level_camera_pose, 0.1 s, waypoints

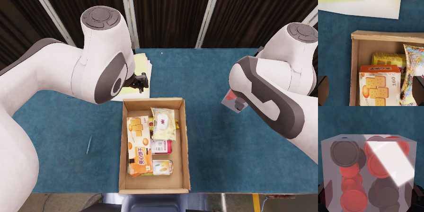R 323 674 294, 1 100 0, 82 -1 -58, 75. L -101 605 262, 0 100 -1, 100 1 9, 85. Camera 876, 1 94 33, 100 -1 0
R581668323501600500582499442075 L475651315500600499600501509085

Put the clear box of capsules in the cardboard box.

R566658311501600500589499455060 L475651315500600498600500509084
